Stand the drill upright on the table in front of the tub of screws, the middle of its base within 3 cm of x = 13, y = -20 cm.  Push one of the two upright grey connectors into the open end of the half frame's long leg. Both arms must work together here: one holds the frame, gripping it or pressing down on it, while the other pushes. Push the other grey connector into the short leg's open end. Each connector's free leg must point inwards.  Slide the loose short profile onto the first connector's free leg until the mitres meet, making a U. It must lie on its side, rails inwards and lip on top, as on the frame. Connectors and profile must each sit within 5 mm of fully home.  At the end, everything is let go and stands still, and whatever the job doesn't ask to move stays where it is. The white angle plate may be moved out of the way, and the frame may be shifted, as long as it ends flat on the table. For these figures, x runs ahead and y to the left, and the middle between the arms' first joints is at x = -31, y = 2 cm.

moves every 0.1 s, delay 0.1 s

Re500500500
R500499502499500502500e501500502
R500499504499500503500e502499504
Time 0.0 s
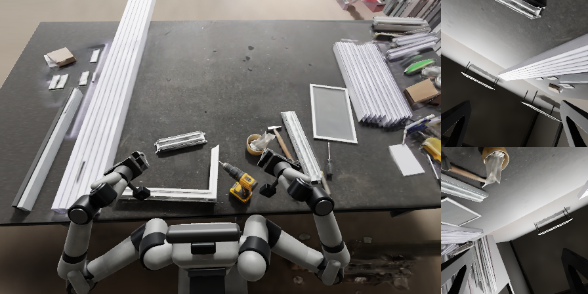C558 R545694353497561579412461527089e586725266 L420694349500562578417543465089e385725260

R500498506499500504500e502499506
R499497508499500506500e503499508
R499495510499499507500e503498510
R498493511499499508500e504498511
R497492512499499509500e504497513
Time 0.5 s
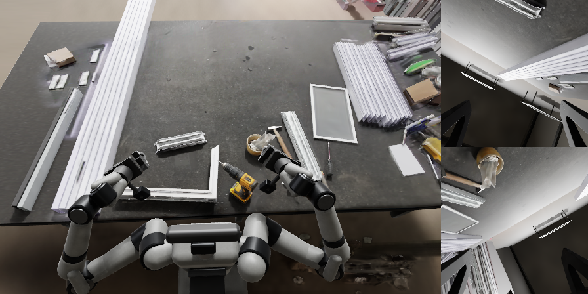C558 R545693357490563577416454527089e587724270 L420694349500562578417543465089e385725260

R496491514499499510500e504496514
R495490515498499511500e505495516
R494489516498498511500e505494517
R493488516498498511500e505493518
R492488517497498511500e505492519
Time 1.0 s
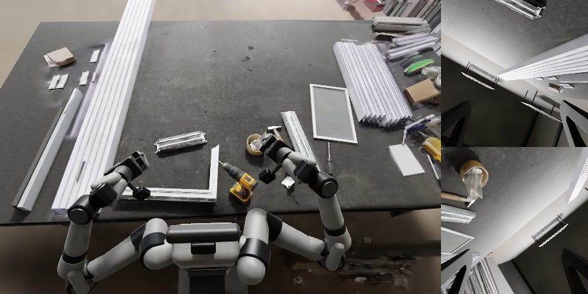C558 R542690363477564573424442527089e589723277 L420694349500562578417543465089e385725260

R491487518496498512500e505491520
R490486518496498512500e504489520
R488486517496499511500e504488520
R487486517495499511500e503486520
R485486517494498511500e503484520
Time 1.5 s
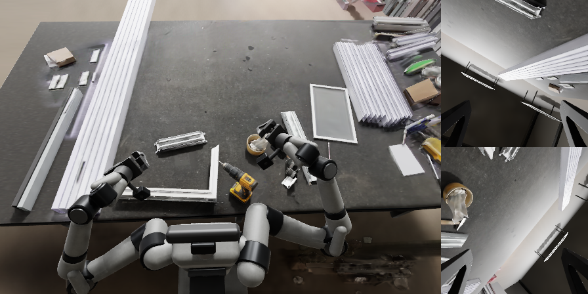C558 R536686373460565565437429532089e591717288 L420694349500562578417543465089e385725260

R483487517493498511500e502483520
R482487516493499510500e502481519
R481487514493499509500e501480518
R480488513492499508500e500479517
R479490512491500507500e499477517
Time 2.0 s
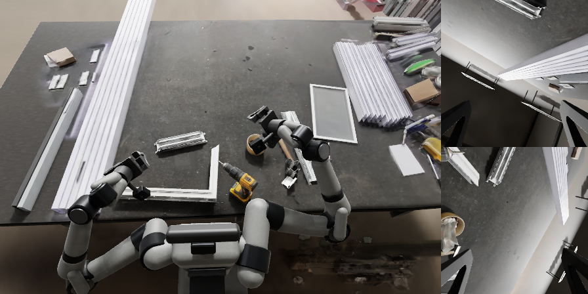C558 R526683380446567551448425542089e591709297 L420694349500562578417543465089e385725260

R479491511491500506500e499476515
R478493509490501506500e498475513
R479496507489502505500e497475511
R478498505490502503500e496474509
R479500503490502502500e496473508
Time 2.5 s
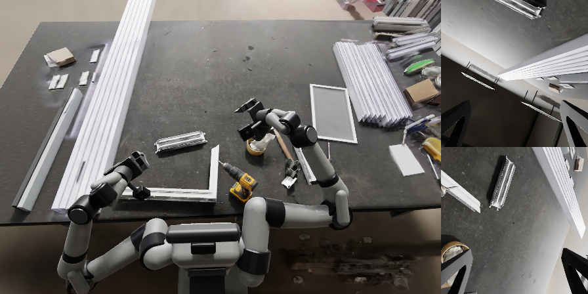C558 R515683384440570538455431556089e590699303 L420694349500562578417543465089e385725260

R481502501489503501500e495473505
R483505500489505500500e494473504
R484507497490505499500e494474502
R485510495490505498500e493474500
R488513494489506497500e493475498
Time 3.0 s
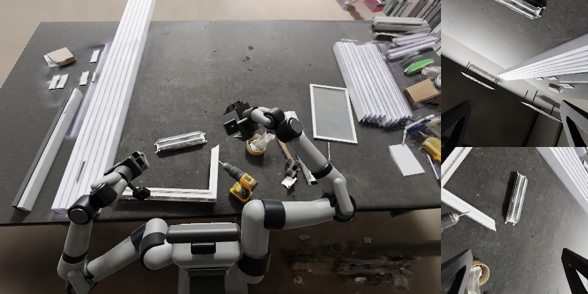C558 R504688383441577525458445572089e588687306 L420694349500562578417543465089e385725260

R491514493490507496500e492475497
R494514492491508495500e492476495
R497516491491508494500e492478493
R501518490492508494500e493479492
R504518490493509494500e493481490
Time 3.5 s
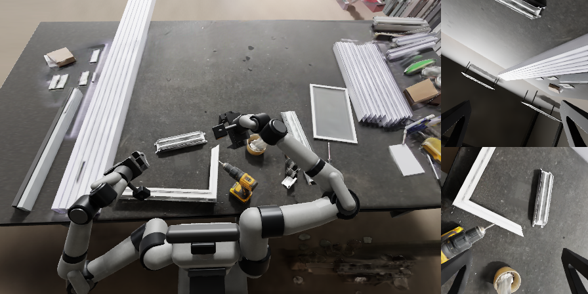C558 R500699377451586514463465586089e584675304 L420694349500562578417543465089e385725260

R506519489492509493500e493482489
R508519488493509493500e493483489
R511518488494509493500e493485488
R512519487495509493500e494486488
R514518487495509492500e494487488
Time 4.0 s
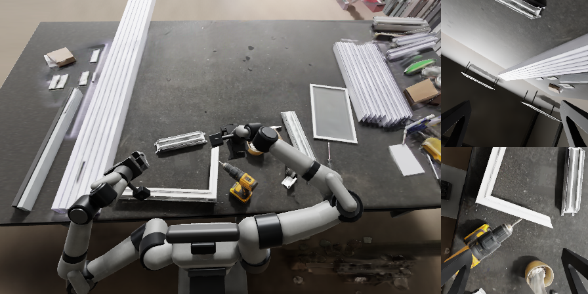C558 R504712369464593506473484595089e580667298 L420694349500562578417543465089e385725260

R515516488495509493500e494489488
R515515488496509493500e495490488
R516515490497509493500e495491488
R516513489497508494500e496493489
R516511491498507495500e497494489
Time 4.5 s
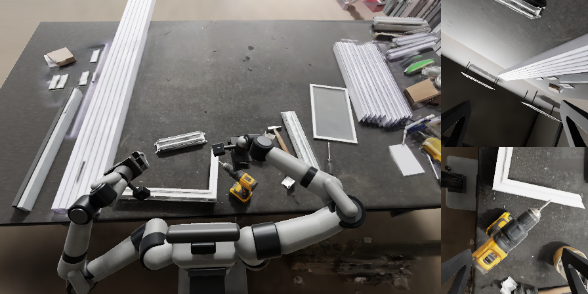C558 R510721362475597502484494599089e578663293 L420694349500562578417543465089e385725260

R515511492498507495500e497495491
R514509493498506495500e497495492
R512506494499505496500e497496493
R510505496499505497500e498497494
R508504497500504497500e499498496
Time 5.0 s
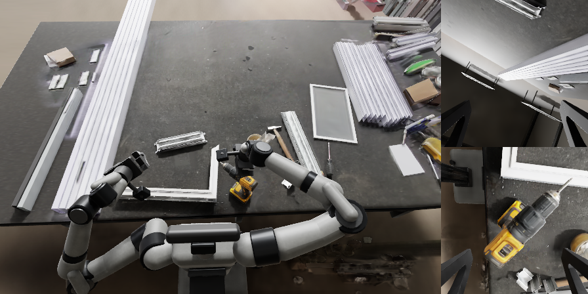C558 R516726358483598499493499600089e577660289 L420694349500562578417543465089e385725260

R506503499500503498500e499499497
R504501500e500499498
R503501500
R502501501
R502500501
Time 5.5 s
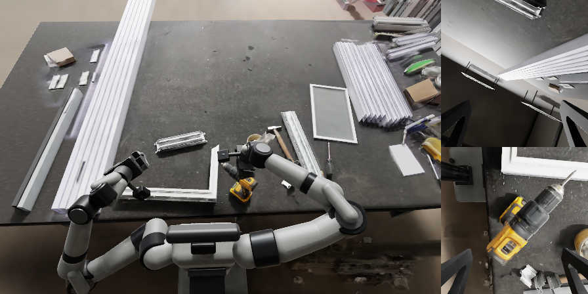C558 R517726357484599499495500600089e577660288 L420694349500562578417543465089e385725260

R502500501
R502500500
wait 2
L499500500e500500500
L496498502500499498500e500501501
L493496504501498496500e500502502
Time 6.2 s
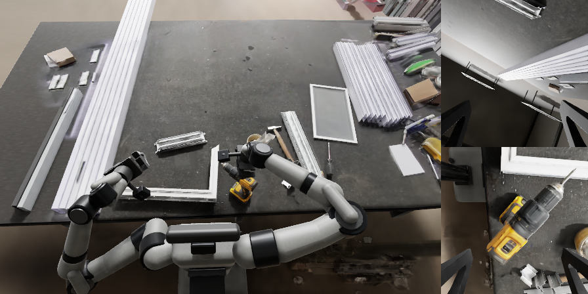C558 R517726357484599500495500600089e577660288 L420694349500562578417543465089e385725260

L488494505501497493500e500503503
L481489507502495491500e500504504
L477488509502494489500e499504505
L475488510502494487500e499505506
L471488511502494485500e500506508
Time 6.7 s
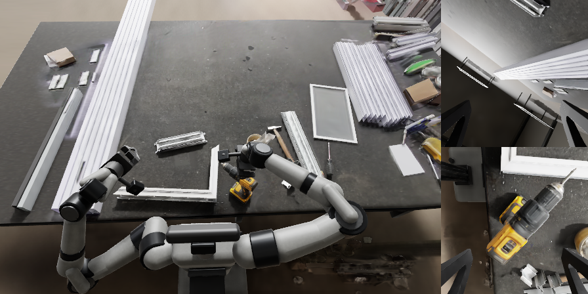C558 R517726357484599500495500600089e577660288 L412691353503562579426554460089e384727262

L468488513502493484500e500507510
L465489514502492483500e500507511
L463492515502492481500e500508512
L460495517501492479500e500509514
L459498519500493478500e500509516
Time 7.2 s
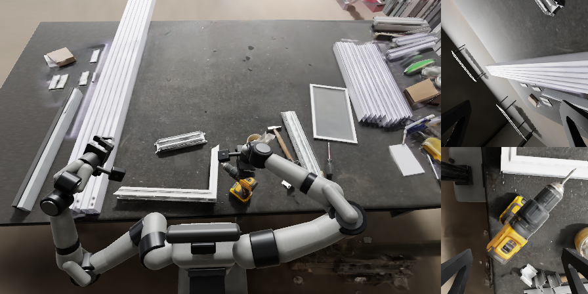C558 R517726357484599500495500600089e577660288 L395688360512558581451574454089e384730267

L460501520500493477500e501508518
L461507523499493477500e502509519
L464512526498493476500e502508521
L467516530497494475500e503507523
L473521533496495475500e503506526
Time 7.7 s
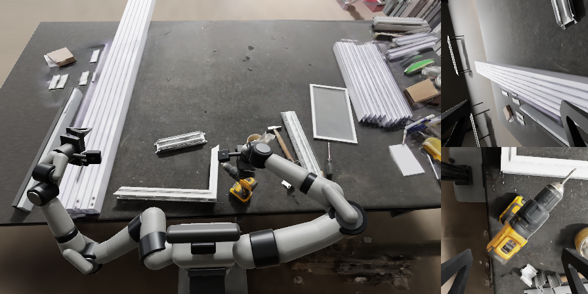C558 R517726357484599500495500600089e577660288 L376693372526553580491584447089e384734277

L480526537494496476500e504506528
L489530540492498477500e505504530
L497532543491499477500e506502531
L507535545490500478500e508500532
L518536547488502480500e509499533
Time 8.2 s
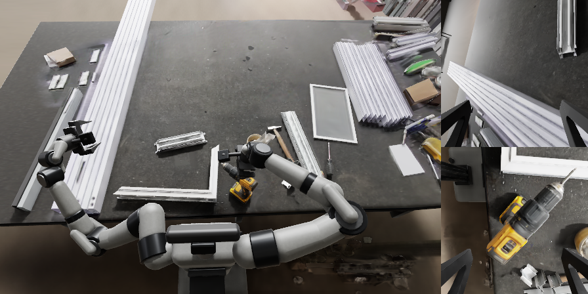C558 R517726357484599500495500600089e577660288 L370710393545550574528571435089e387737291

L529536547487503482500e510496534
L539535545486504485500e512494534
L548535543485505488500e513491534
L556534539483506490500e515489535
L562532534483507493500e516486534
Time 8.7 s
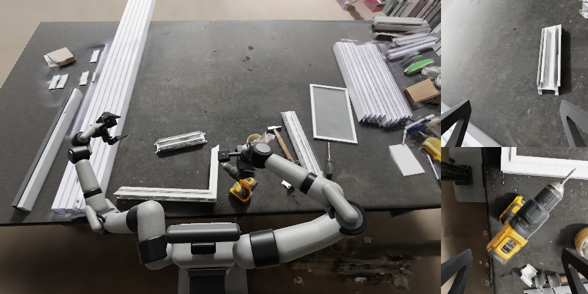C558 R517726357484599500495500600089e577660288 L389733416564553555538539416089e392734308

L566529528483508497500e517483533
L567528521483508500500e519482531
L566526515484508503500e520480529
L563526509484508506500e520478527
L558525503485507510500e521477525
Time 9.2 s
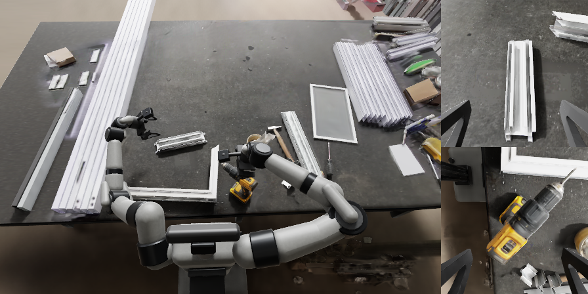C558 R517726357484599500495500600089e577660288 L423752427571566524525508404089e400725324

L550523498487506513500e521476522
L542521495488506515500e522476520
L531520493489505517500e523475518
L523518491491505519500e522475516
L515514491493504520500e521475513
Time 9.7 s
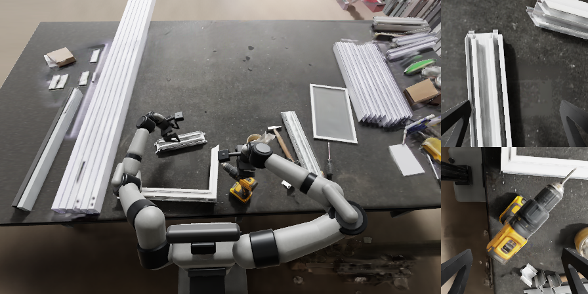C558 R517726357484599500495500600089e577660288 L445766424552585497515488402089e411714334

L506510493495503521500e521476511
L497507495497502522500e520476509
L492503497499502522500e519477507
L487499499500501521500e518479505
L483494502501500520500e517480504
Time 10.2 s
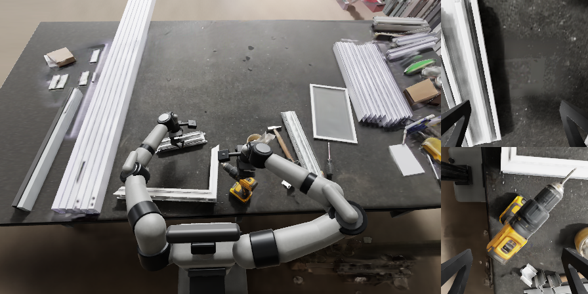C558 R517726357484599500495500600089e577660288 L446773419516598486516484403089e420703339

L480491503502500520500e516481503
L479488504503500519500e514483501
L481486505504500517500e513485501
L480484506504499515500e511486500
L482484507504499513500e510489500
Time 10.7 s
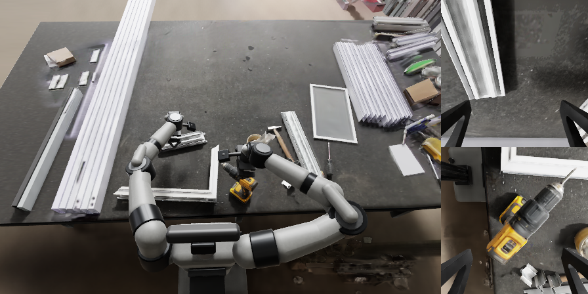C558 R517727357484599500495500600089e577660288 L434769419481597489520492402089e428694340

L485485506504499512500e509491500
L489488504503500509500e507492500
L492491503502500506500e505495500
L494494503502499504500e503497500
L497497502e502499500
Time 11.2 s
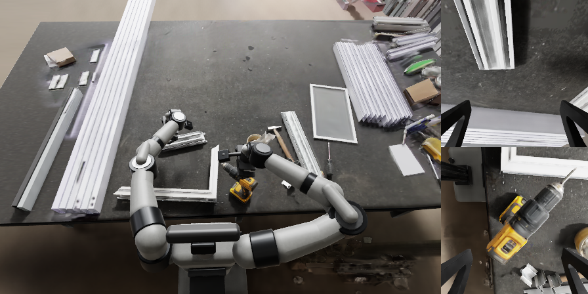C558 R517727357484599500495500600089e577660288 L429764421468594492521499402089e431691340

hold
hold
hold
hold
hold
hold
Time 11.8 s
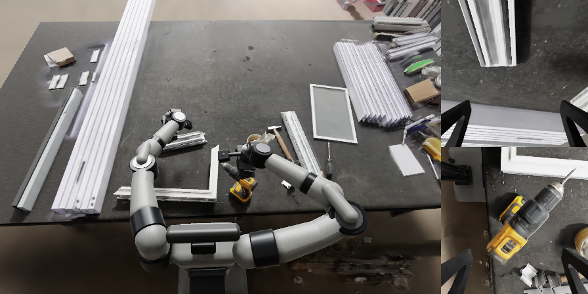C558 R517727357484599500495500600089e577660288 L428763421467594492522500402089e431691340

R501505501500506500500 L501515502500500500460
R503510501500512500500 L502530504500499500460
R501509498499509501500 L504528502499500500465
R501510498499509501500 L507531501498500499485
R502512499499513501500 L507532505
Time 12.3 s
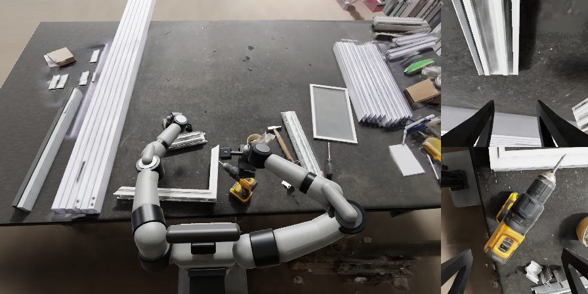C558 R520729359485599505512497599089e576660290 L428773423466594492525500403039e437697342

R500511498498510500500 L506525503
R499509499498509500500e495497506 L508529500e521515504
R500509500499510501500e495497504 L506528503500500499500e511522504
R502506501501510500500 L505528501
R500503500500505500500 L506521498
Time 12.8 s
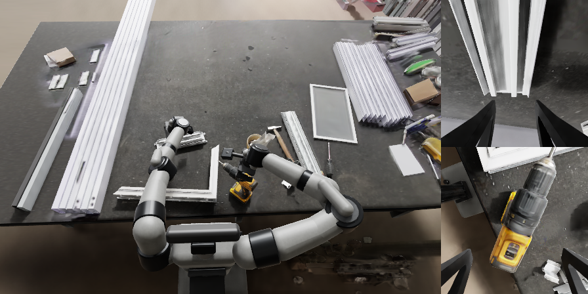C558 R521734358485599505529499596089e576660292 L428783426465594494525503403039e444703345

R500507500499508500500 L505510497
R502511500499514501500 L504501500
R501509500499509501500 L504497502
R501507501499507501500 L504498501e507496501
R501506501500509500500 L504498501e508495501
